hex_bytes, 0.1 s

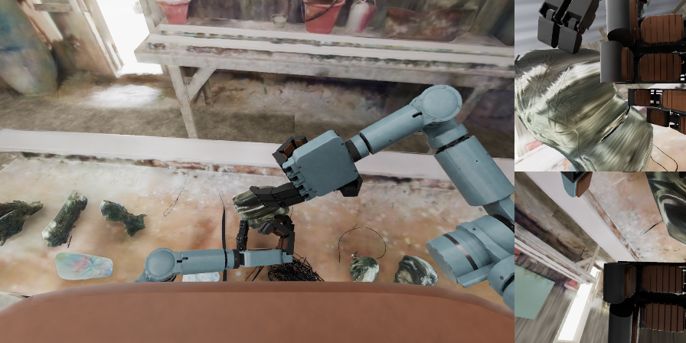R 96 428 369, -8 45 89, 98 -10 14, 144, tips -78 -43 124, -125 -204 92, -100 -216 88, -14 -82 62, 5 -92 53. L 31 575 319, -2 -28 96, 100 -2 2, 84, tips -95 49 121, -87 151 115, -49 125 107, -12 82 60, 8 91 52. Base. Head 0 50. Camera 679, 0 77 64, 100 0 0

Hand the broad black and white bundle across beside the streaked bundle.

81181B7877E87F5800001800800800800800800800800800800800800800800800800800800800800800C5B800800800800800800800800800800800800800800800800800800800800
